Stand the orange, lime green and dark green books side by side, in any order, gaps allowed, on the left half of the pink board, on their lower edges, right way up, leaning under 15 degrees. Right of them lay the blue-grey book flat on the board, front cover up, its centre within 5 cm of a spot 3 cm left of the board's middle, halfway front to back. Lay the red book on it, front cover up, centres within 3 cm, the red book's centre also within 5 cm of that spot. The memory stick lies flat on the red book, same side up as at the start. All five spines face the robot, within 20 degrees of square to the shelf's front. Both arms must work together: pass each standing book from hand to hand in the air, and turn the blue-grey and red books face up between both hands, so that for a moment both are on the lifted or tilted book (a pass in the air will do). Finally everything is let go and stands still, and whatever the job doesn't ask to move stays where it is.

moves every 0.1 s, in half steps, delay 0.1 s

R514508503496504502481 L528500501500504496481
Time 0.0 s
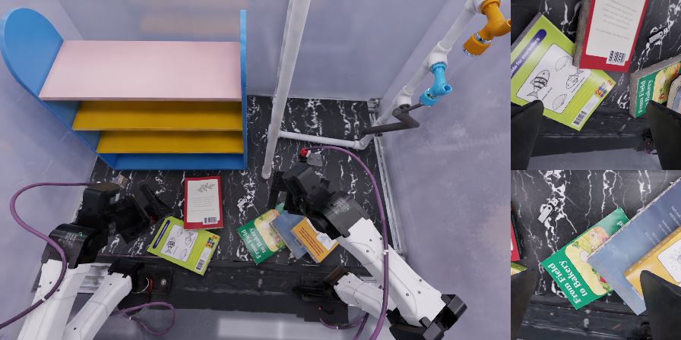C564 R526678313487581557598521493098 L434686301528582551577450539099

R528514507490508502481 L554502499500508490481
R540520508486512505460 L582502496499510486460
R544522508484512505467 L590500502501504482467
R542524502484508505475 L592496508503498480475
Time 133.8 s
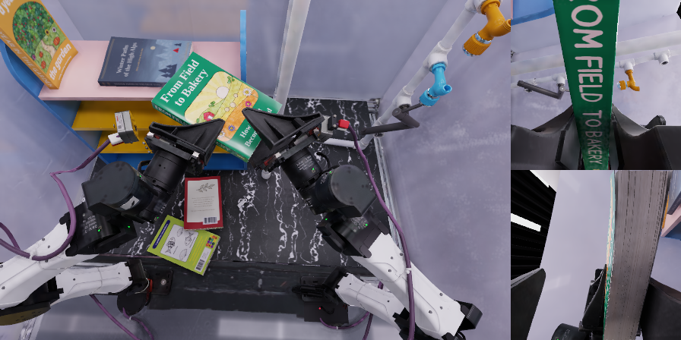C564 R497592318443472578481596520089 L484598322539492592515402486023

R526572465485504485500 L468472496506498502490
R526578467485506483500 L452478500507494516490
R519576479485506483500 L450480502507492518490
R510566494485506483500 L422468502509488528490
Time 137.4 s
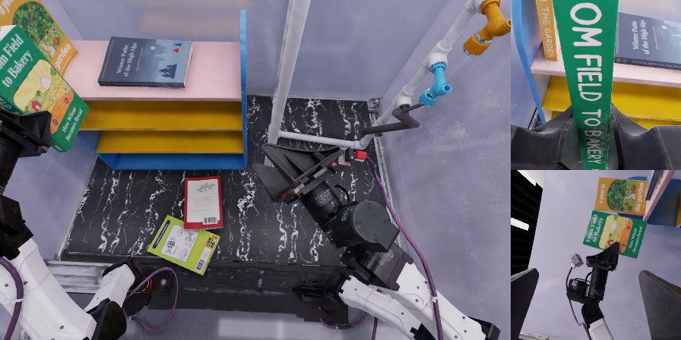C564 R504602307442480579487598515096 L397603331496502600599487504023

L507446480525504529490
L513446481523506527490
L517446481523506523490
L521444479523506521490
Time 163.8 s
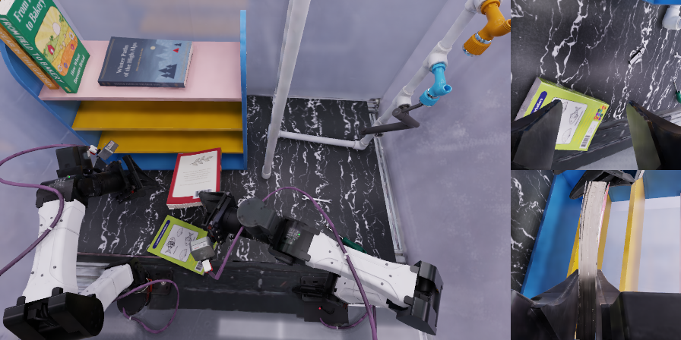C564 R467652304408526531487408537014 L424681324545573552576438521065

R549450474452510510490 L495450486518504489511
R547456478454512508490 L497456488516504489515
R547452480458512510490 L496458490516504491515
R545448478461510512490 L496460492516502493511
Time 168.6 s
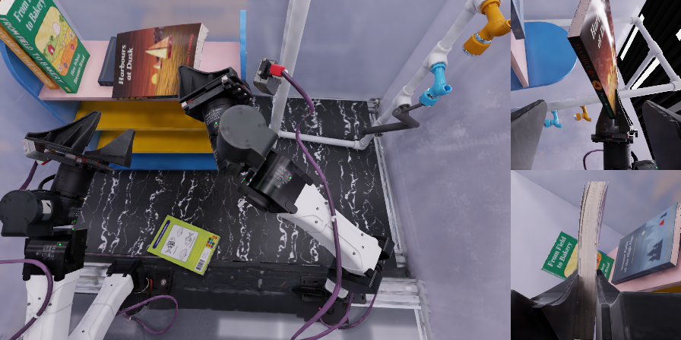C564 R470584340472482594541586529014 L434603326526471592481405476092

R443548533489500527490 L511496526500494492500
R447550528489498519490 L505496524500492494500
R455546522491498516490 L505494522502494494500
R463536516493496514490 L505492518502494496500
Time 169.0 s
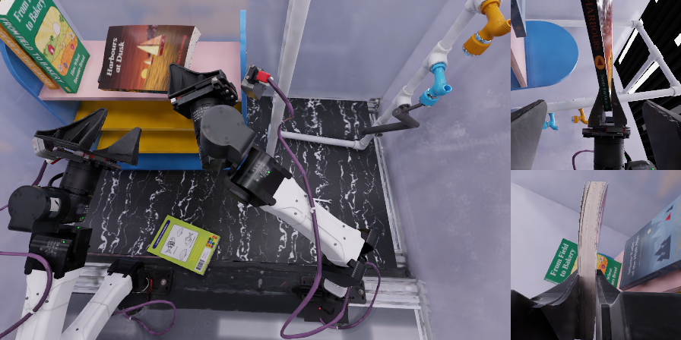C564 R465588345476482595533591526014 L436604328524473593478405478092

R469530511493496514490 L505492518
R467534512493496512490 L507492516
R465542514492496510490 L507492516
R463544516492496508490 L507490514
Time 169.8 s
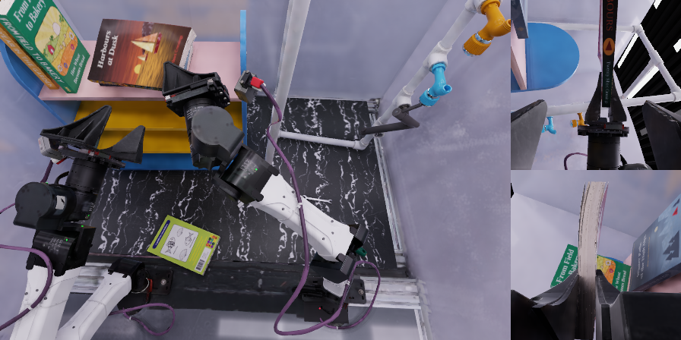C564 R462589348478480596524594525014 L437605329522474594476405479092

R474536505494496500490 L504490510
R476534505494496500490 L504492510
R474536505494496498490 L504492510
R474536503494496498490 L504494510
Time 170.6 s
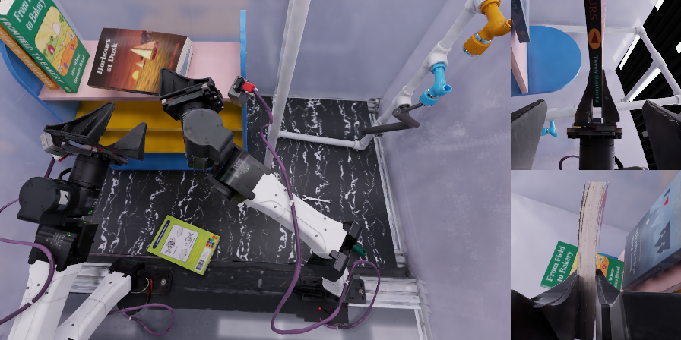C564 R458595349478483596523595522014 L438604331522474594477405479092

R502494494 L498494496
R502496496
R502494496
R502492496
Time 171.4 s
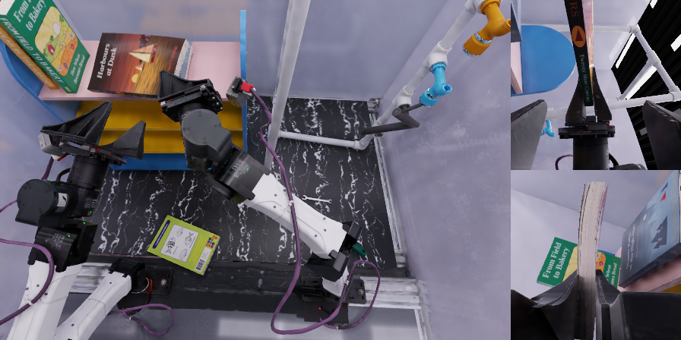C564 R458596349476485596525595521014 L438603330522472593476406477092

R506488496
R506488496
R506488498
R506488498
R506488498
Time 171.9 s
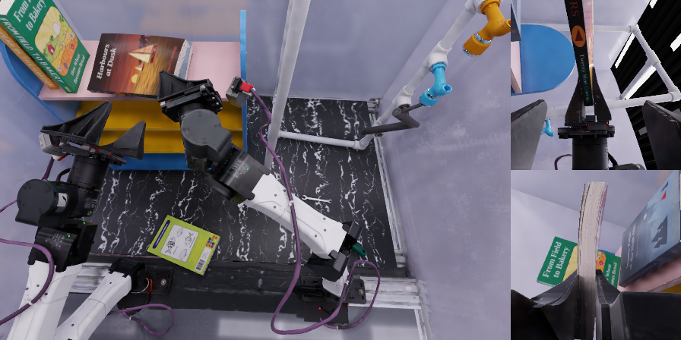C564 R458596349476485596525595521014 L438603330522472593476406477092

R506488498 L500504500
R506488498
R506490498
R504494498 L500504502
R504496500 L500504504
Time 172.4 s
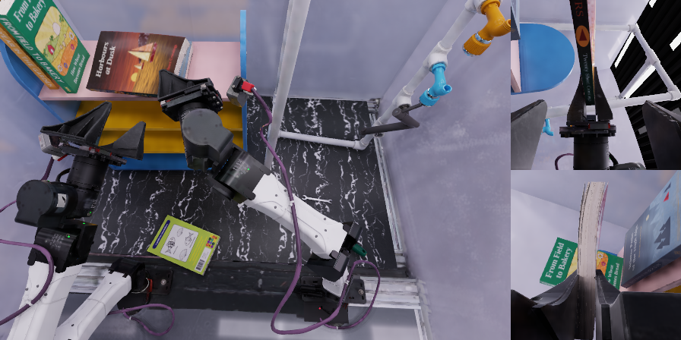C564 R458595349476484596524595522014 L438603330522471593476406477092

R504496500 L500504502
R504496500 L505502526
R504496500 L510500550498502498500
R504498500 L515494567498502498495
R504498500 L515482571502502498495
R504498500 L515470555506502498500
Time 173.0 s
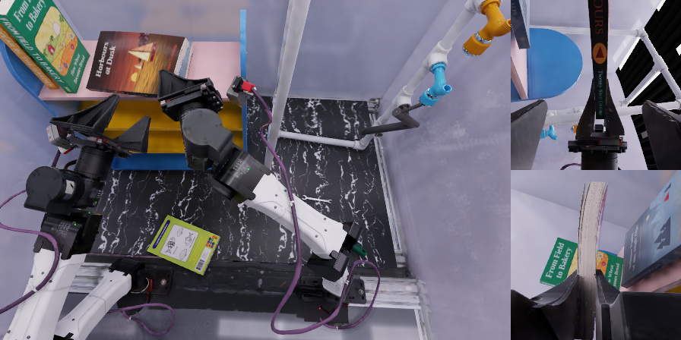C564 R458595349476484596524595522014 L439605338522476594476405481090

L509458532512500497500
L505452516514500497469
R498504502 L504450510516500497469
R496506502 L505458512512500497477
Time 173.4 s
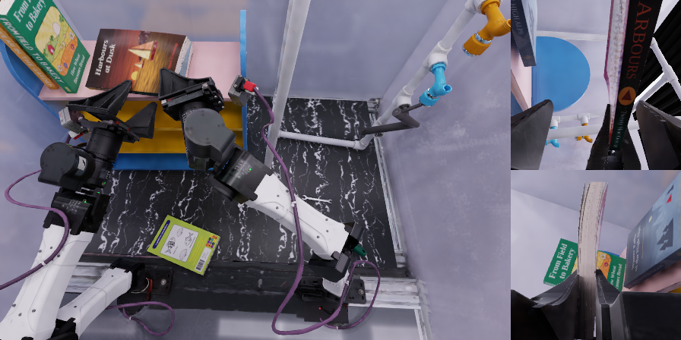C564 R459594348477483596523595522014 L441605346523478595476404483070

R496508502 L505470516510500498500
R496508502 L505474514508500498500
R496508502 L505474512508500498500
R496508502 L504470508510500498472
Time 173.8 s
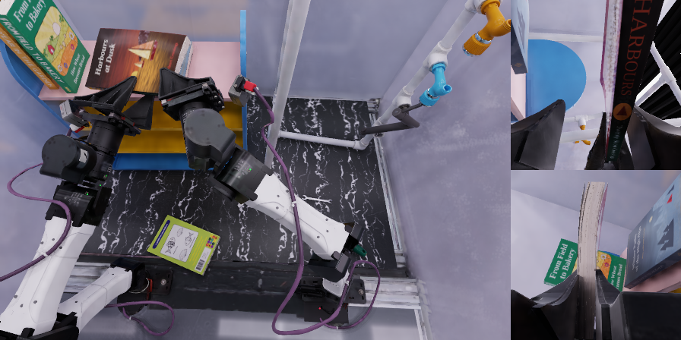C564 R459594348477483596523595522014 L442604349523477595476405483058

R496508502 L504470506510500498472
R496508502 L504476504508500500460
R496506502 L504492506502500500468
R496506502 L504496506502500502474
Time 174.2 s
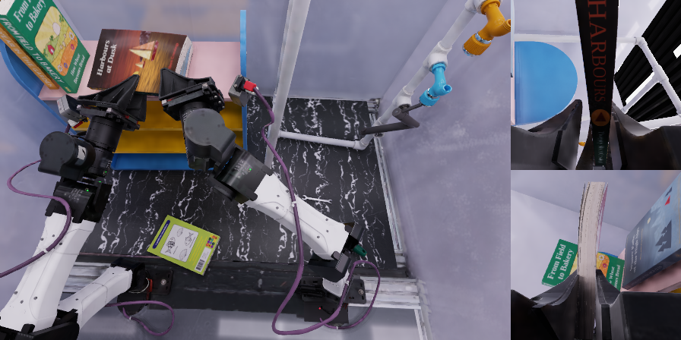C564 R459594348477483596524594522014 L442600349522473594474406478020

R494504500 L506506508498502502487
R494504500 L506506508498502502487
R494504500 L506506508498502502487
R494504500 L506506508
R494504500 L506506506
R492504498 L504506504
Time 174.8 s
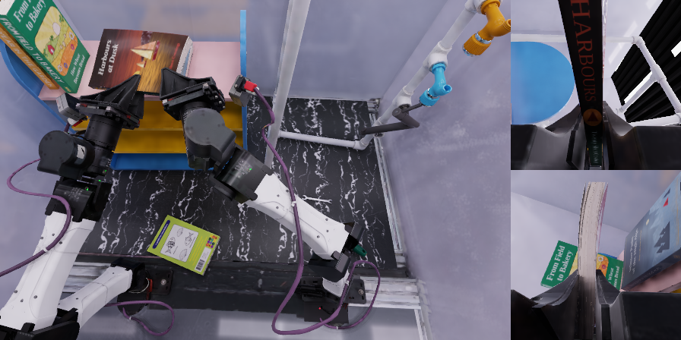C564 R459594349478483596524594522014 L442599350522472593474406478013

R492502498 L504506502
R492502496 L502504502
R492502496 L502504502
R492502496 L502504502
R492502496 L502504502
R492502496 L502504502
R494502498
R494502498
R494502498
R494502498
R494502498
R494502498
R494502498
R494502498
R494504498500498500532 L500500498
R492506498500498498532 L500498498
R495508486500498498540 L500492494504500500490
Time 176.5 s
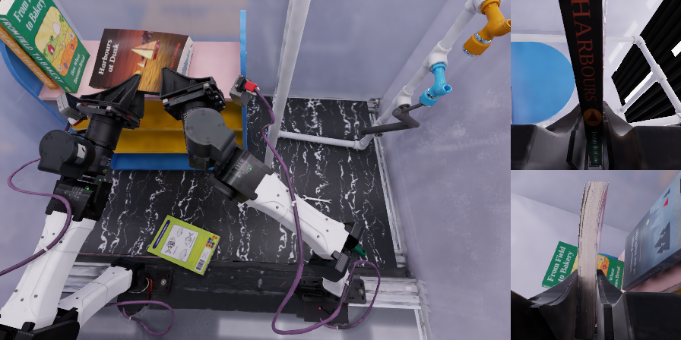C564 R459593349477483596522595522029 L442600350522473594475406479013

R505520478498502492539 L497476486510500498490
R514524451498504490540 L495474486510498498490
R541522434497510488536 L493466482514498495490
R562510453498518490516 L491454476518498491490
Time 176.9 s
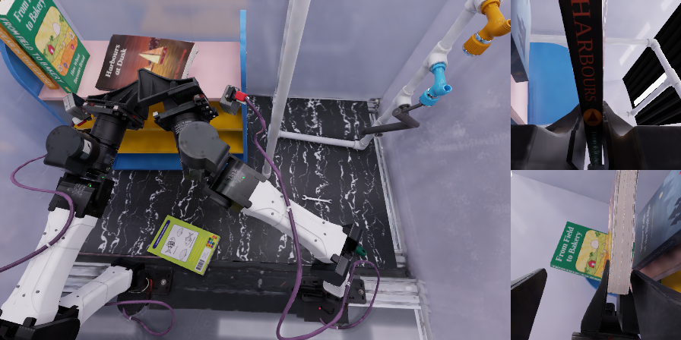C564 R453596341469482593517595525085 L443604353523479595478404484013

R580506456498524490508 L491452470512496493490
R584514464497528488500 L491456470506492496490
R575536474493530480500 L491456468504492496490
R570538491493530478500 L486444459498486500490
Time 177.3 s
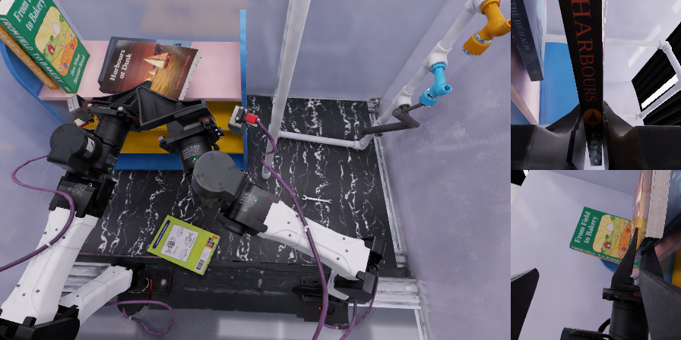C564 R457594328466478592511596527096 L444608353524485596481402490013

R571532511493530476500 L480432449496478502490
R571538523493530474500 L477428443490474506490
R571540523493530472500 L475434441486470507490
R571540521493528474500 L468450447480468509490
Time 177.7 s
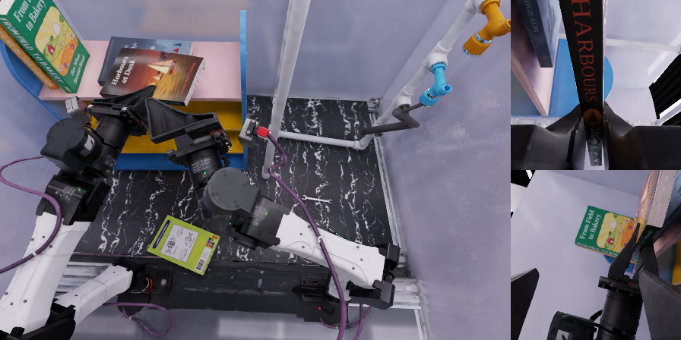C564 R462593323467477592509596527096 L446606349521498598488401500013

R567540521493528474500 L464466458476466509490
R559540523491528474500 L465480472482470507490
R553542524491528472500 L465486478484470505490
R549546526491526472500 L465482476488472505490
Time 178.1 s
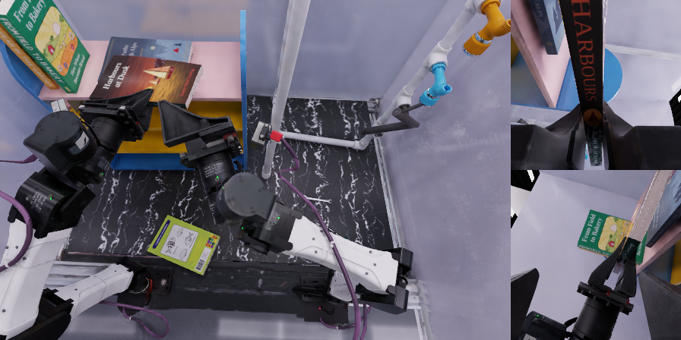C564 R467592322468476592509596527096 L447605344513514598496401514013

R549550524491526470500 L467468474490472502490
R547550526491526470500 L467456474498476496490
R549546526491526472500 L463456474498474494490
R547546526491526470500 L463462474498474494490
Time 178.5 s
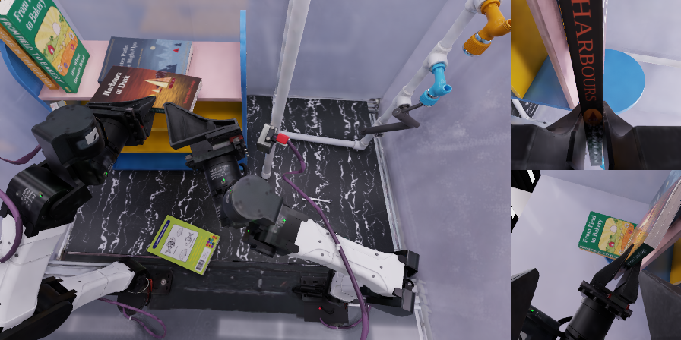C564 R469592321469477592508596527096 L447607341505526596505404526013

R543548526491526470500 L465460480502476492490
R539548528491526470500 L467460486508480490490
R533552530491526470500 L465462490511480487490
R530554533491526468500 L470454491515482485490
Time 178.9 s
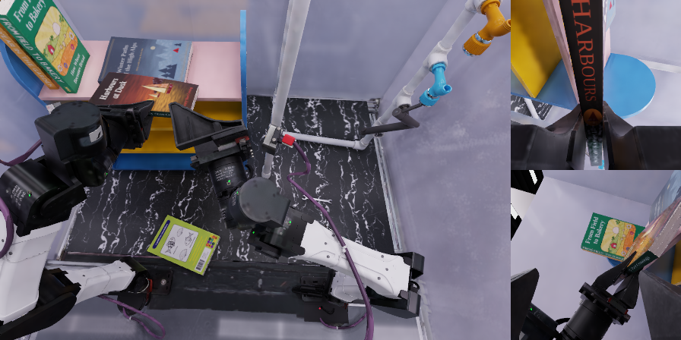C564 R471591320469476592508596528096 L446608339500533594508406533013

R530554533491526468500 L474448493519484483490
R531552531491526470500 L476444495521486481490
R529550529491524472500 L478446495519488483490
R525542527491522476500 L482450495517490485490
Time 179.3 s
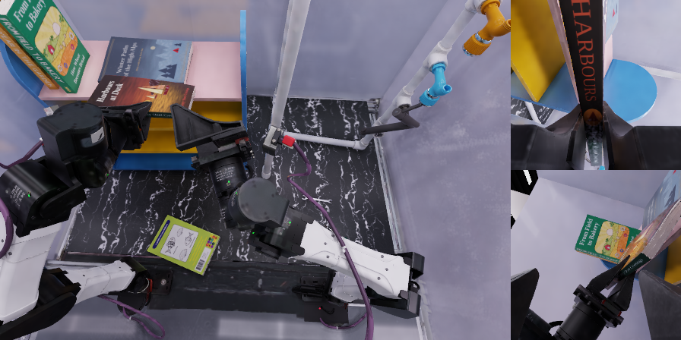C564 R472594321471478593513596527096 L444608339497533594506406533013

R521530521493516482500 L486458493516494489490
R513520515495510488500 L492472494510498494490
R508510510498506494500 L500490498
R502504504 L506506504
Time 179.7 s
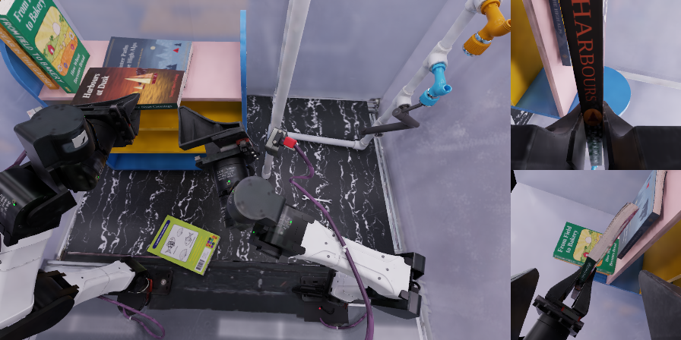C564 R475598323476483596523595523096 L441601338495525597499403525013

L508514506
R498496498 L508514506
R498496498 L508514506
R498496498 L508514506
R498496498 L508514506
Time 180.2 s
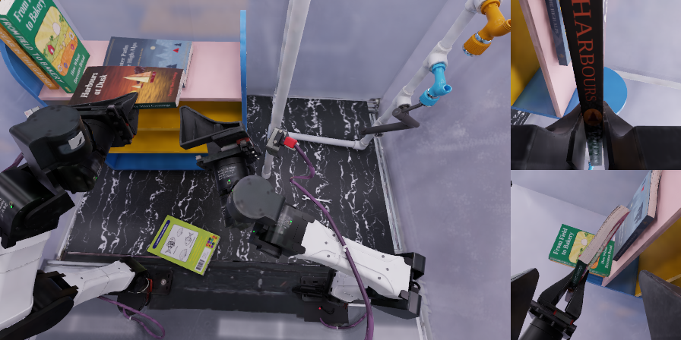C564 R475599324477484596525594522096 L441600338495524597498403524013

R498496498 L506510504
R498496498 L504508500
R498496498 L502506500
R498496498 L502506498
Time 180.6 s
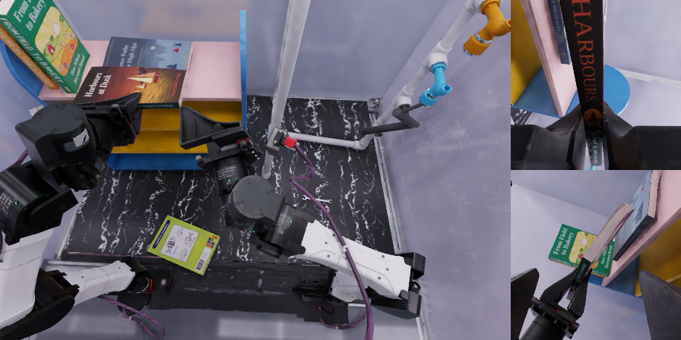C564 R475599324477484596525594522096 L442601339496525597499403525013

R498496498 L500506498
R498496498 L500506498
R498498498 L498506500
R498498498 L498504500
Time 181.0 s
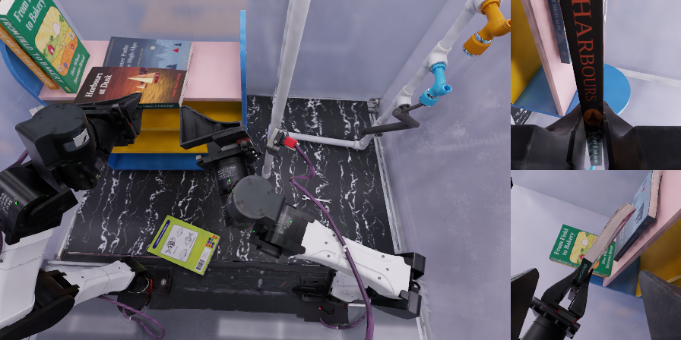C564 R475598324477483596524595522096 L442601338496525597499403525013

L498504500
hold
hold
hold
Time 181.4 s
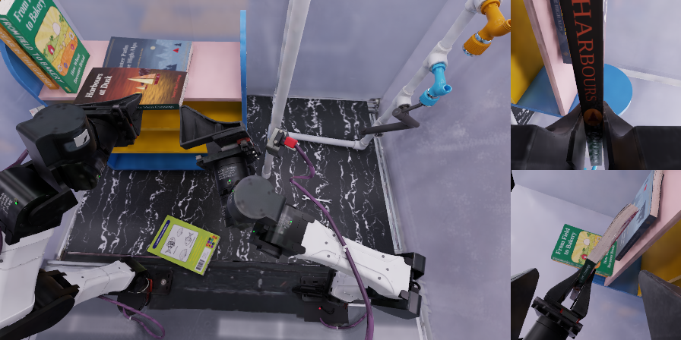C564 R475598324477483596523595522096 L442602338496526596500403526013

hold
L507500518498506498490
L516500537496512498490
L515500565494512498490
L510494584496510498490
L507486566500510496490
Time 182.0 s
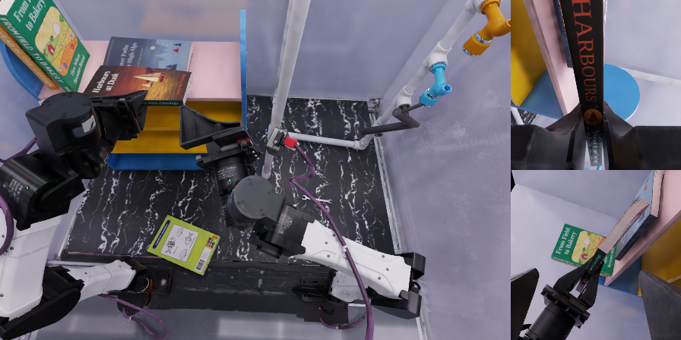C564 R475598324477483596523595522096 L443605345498531595501405531013

L501478562502508494490
L497468564506506494490
L493460554508504494490
L489474559506502496490
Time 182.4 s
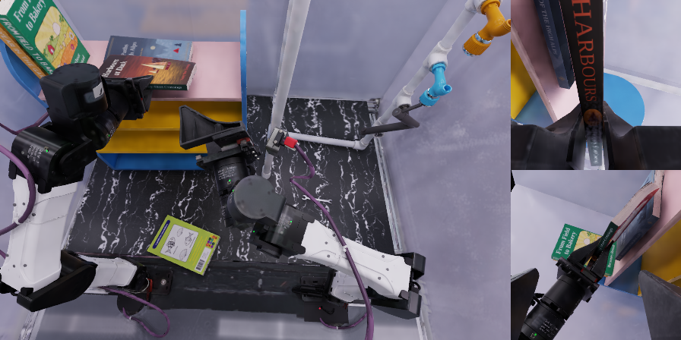C564 R475598324477483596523595522096 L443606356499535594502406535013

L489482559504502496490
L483484563504502496490
L477486567
L477494565502500498490
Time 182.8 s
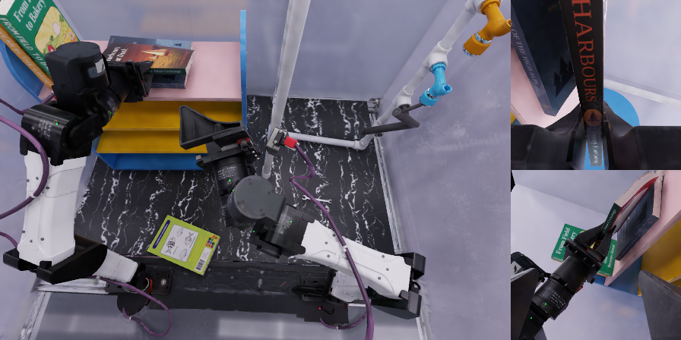C564 R475598324477483596523595522096 L441607367499536593501407536013

L479494561
L484492543
L486496537
L483496531502500498490
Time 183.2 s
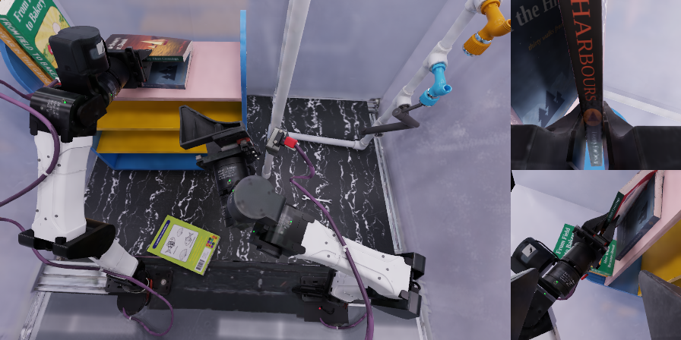C564 R475598324477483596523595522096 L439607376499536593500407536013

L483496531
L483504527504498498490
L487508515
L488508509
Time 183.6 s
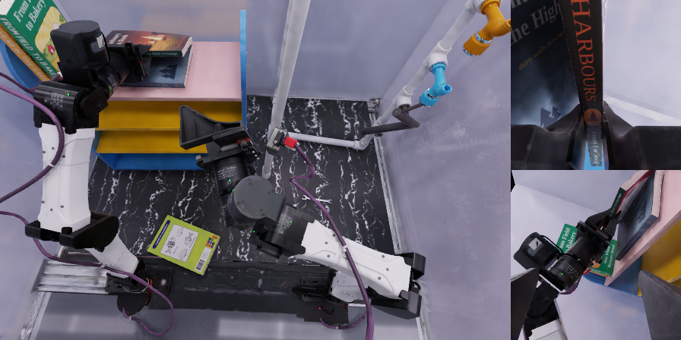C564 R475598324477483596523595522096 L438608381499535594499406535013

L488508499
L488512491498498500490
L487516487496498500490
L487518483492498502490
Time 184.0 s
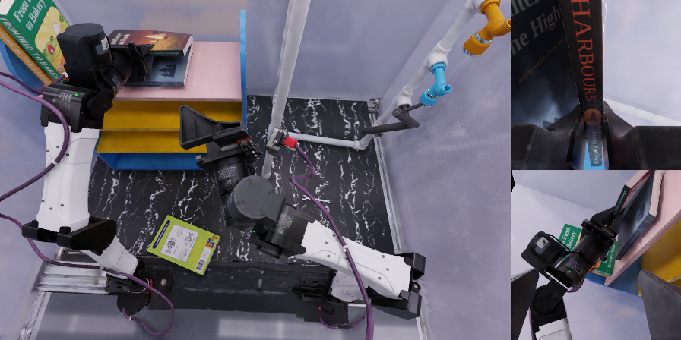C564 R475598324477483596523595522096 L438610383499533594498406533013

L487522483490498502490
L487522483490498502490
L487522483490498502490
L487520483490498502490
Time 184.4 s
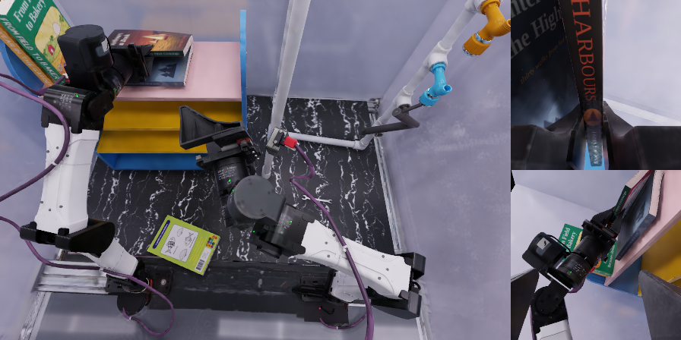C564 R475598324477483596523595522096 L438610383499533594498406533013

L487520483490498502490
L487520483490498502490
L487520483490498502490
L487520485490498502490
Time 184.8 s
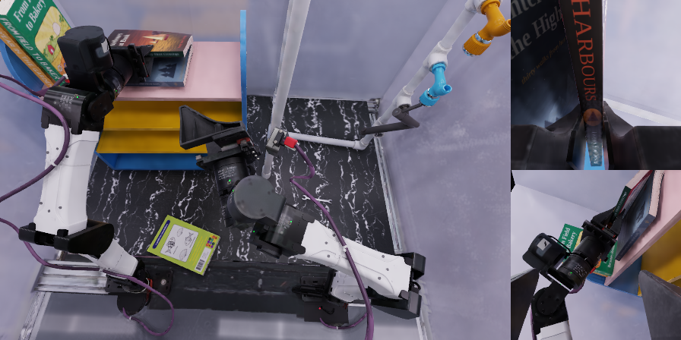C564 R475598324477483596523595522096 L438610382499533595498405533013

L489520488490498502490
L492520494490500502490
L494522500490500502490
L496520502492500502490
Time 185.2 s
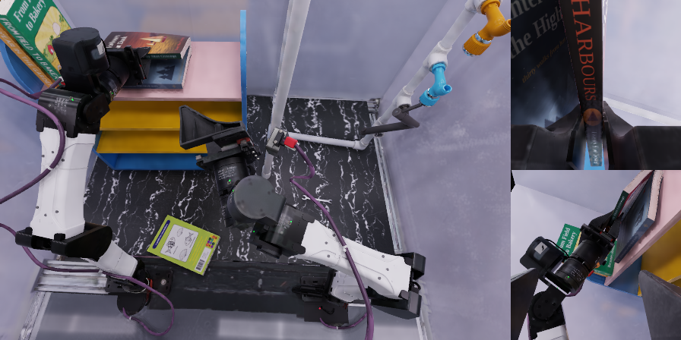C564 R475598324477483596523595522096 L437610381499533594498406533013

L498518502492498502490
L498516502494498502490
L498514502494498502490
L498516504494498502490
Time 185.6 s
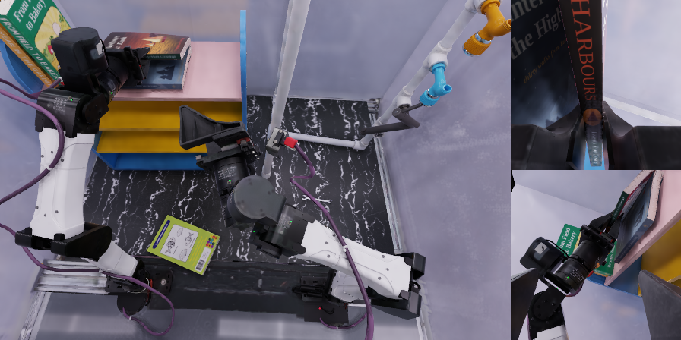C564 R475598324477483596523595522096 L436610380499534594498406534013

L498514504
L498514504
L500514506
L500514506
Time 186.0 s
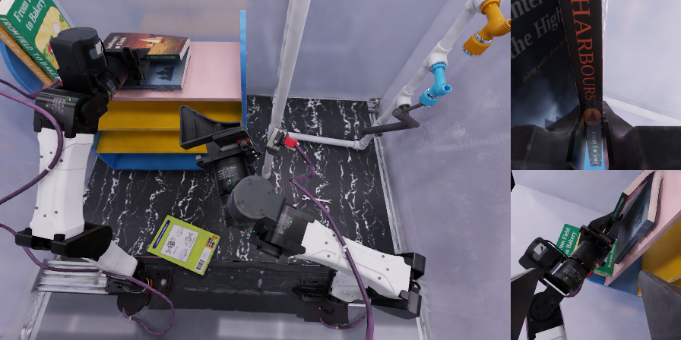C564 R475598324477483596523595522096 L436610380499535594498406534013

L500514506
L500514506
L500514506
L500514506
L500514506
L500512506
L500512506498500502515
L500512506498500502515
L500510504498500502513
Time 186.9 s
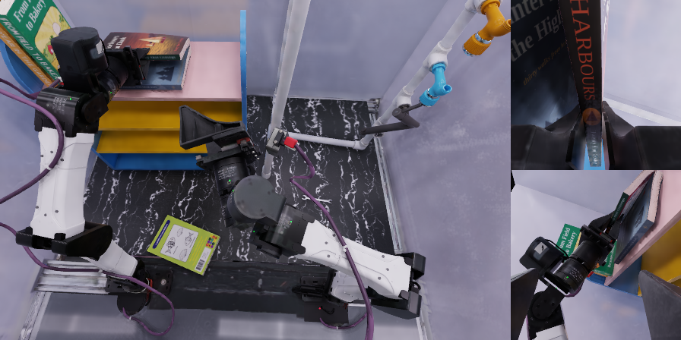C564 R475598324477483596523595522096 L435613380497538592499408538020

L508468506514504495500
L508466506514504495500
L508466506514504495500
L508474500514504495516
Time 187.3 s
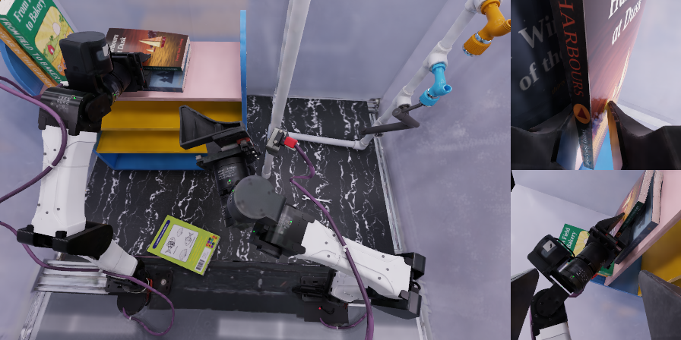C564 R475598324477483596523595522096 L435616380496542591500409542026

L508480496512504495516
L508486464510504496512
L509498430504504496500
L508500422
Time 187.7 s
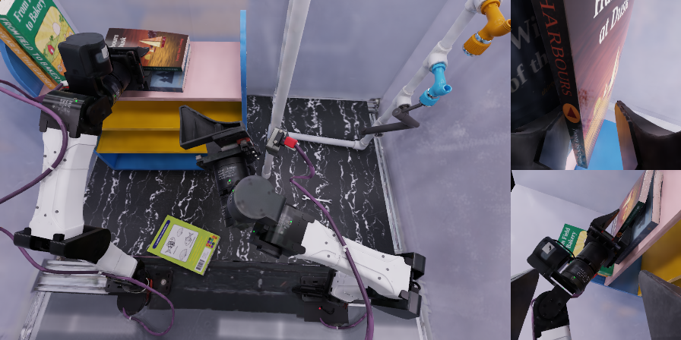C564 R475598324477483596523595522096 L435614380496536593499407536041

L507494402
L511492395496504500500
L513490401
L511482401
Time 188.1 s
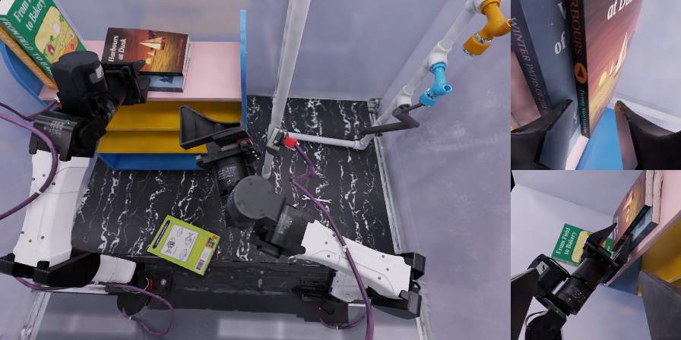C564 R475598324477483596523595522096 L435615369495537593499407537041

L510476409
L508466424504504494500
L507452434510502492500
L504446450514502489500
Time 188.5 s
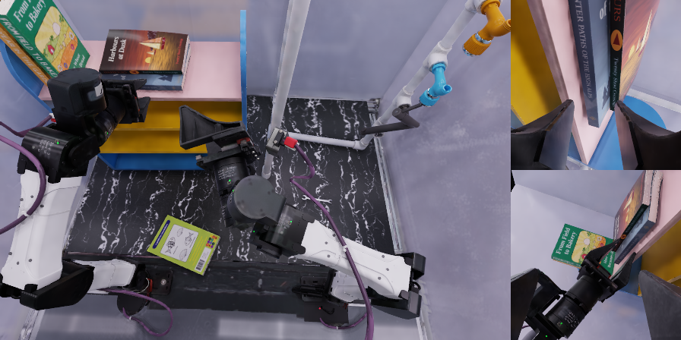C564 R475598324477483596523595522096 L436618358495543590503410543041

L504428448517502487500
L503412442519500487500
L506408448521500485500
L504408458523500485500
